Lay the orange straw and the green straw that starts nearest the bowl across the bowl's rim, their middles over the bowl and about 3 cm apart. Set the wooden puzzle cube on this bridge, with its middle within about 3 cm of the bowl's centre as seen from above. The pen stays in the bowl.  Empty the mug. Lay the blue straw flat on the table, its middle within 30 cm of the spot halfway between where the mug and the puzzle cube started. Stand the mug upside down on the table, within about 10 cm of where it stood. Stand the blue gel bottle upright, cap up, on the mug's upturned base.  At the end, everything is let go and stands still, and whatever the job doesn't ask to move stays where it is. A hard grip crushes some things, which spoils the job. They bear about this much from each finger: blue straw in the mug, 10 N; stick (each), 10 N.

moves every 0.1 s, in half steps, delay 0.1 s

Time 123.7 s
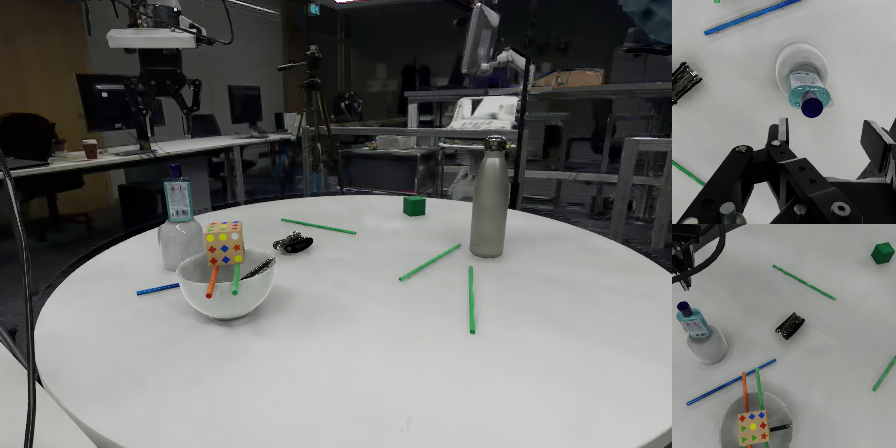C517 R418517456498600501401499483060e388414345

hold
hold
R504500504
R504500504
R504500504
R504500504
R504500504
R502500504
R500500504
R500500504
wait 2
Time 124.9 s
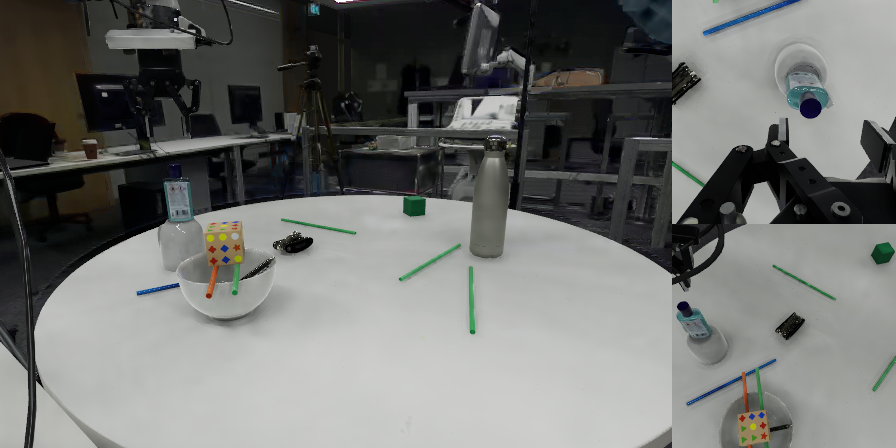C517 R418517456498600501401499483060e388414345

hold
hold
hold
hold
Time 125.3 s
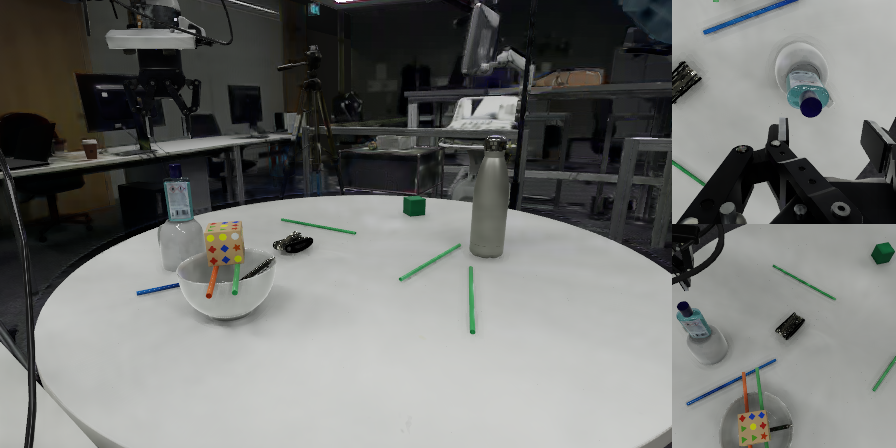C517 R418517456498600501401499483060e388414345

hold
hold
hold
hold
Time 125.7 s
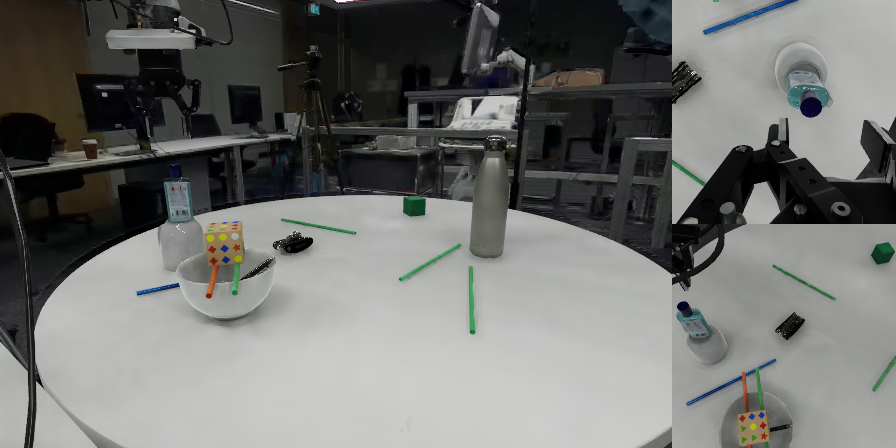C517 R418517456498600501401499483060e388414345

hold
hold
hold
hold
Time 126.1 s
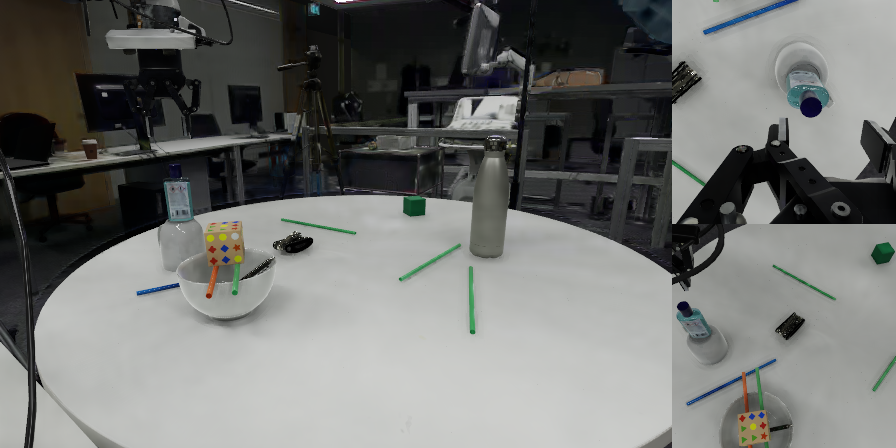C517 R418517456498600501401499483060e388414345

done
